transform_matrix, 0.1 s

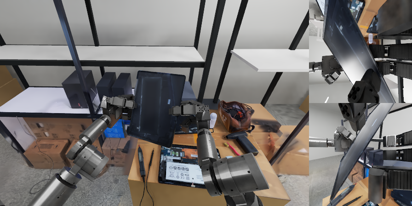R 498 -79 287, 39 92 -6, -72 35 59, 52, tips -59 -60 141, -72 -120 138, -48 -140 138, -6 -90 64. L 563 59 270, -19 -97 15, 83 -24 -50, 0, tips -57 100 107, -54 107 107, -24 109 102, -11 105 33. Base. Camera 54 1 646, 81 0 -58, -1 -100 0
right matrix: -0.567 -0.723 0.395 0.498 0.188 0.353 0.917 -0.079 -0.802 0.594 -0.064 0.287; gripper: 0.052; thumb: -0.059 -0.060 0.141; index: -0.072 -0.120 0.138; middle: -0.048 -0.140 0.138; ring: -0.006 -0.090 0.064
left matrix: -0.523 0.832 -0.185 0.563 -0.032 -0.237 -0.971 0.059 -0.852 -0.502 0.151 0.270; gripper: 0.000; thumb: -0.057 0.100 0.107; index: -0.054 0.107 0.107; middle: -0.024 0.109 0.102; ring: -0.011 0.105 0.033
base: 0.000 0.000 0.000

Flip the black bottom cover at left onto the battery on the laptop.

right matrix: -0.566 -0.724 0.395 0.499 0.188 0.353 0.917 -0.077 -0.803 0.593 -0.063 0.286; gripper: 0.056; thumb: -0.059 -0.061 0.140; middle: -0.048 -0.139 0.138
left matrix: -0.522 0.832 -0.186 0.562 -0.032 -0.237 -0.971 0.059 -0.852 -0.501 0.150 0.270; thumb: -0.057 0.099 0.108; index: -0.055 0.107 0.107; middle: -0.024 0.108 0.102
base: 0.000 0.000 -0.001
